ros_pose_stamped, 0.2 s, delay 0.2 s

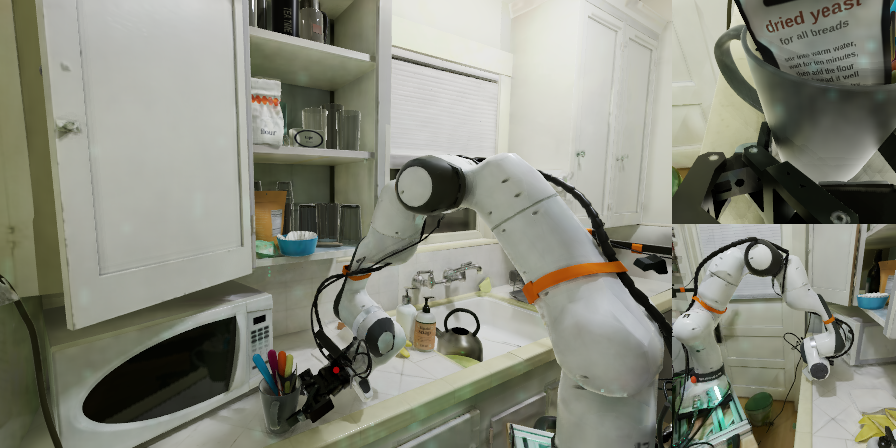R 569 -42 34, 61 69 -38, 75 -66 0, 77. Camera 179 560 541, 39 -91 -10, -92 -39 0
pose: {position: {x: 0.5686, y: -0.0419, z: 0.0344}, orientation: {x: -0.758, y: -0.339, z: -0.508, w: 0.230}}
gripper: {position: 0.0774}

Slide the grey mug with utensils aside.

pose: {position: {x: 0.5691, y: -0.0433, z: 0.0352}, orientation: {x: -0.758, y: -0.336, z: -0.509, w: 0.231}}
gripper: {position: 0.0380}
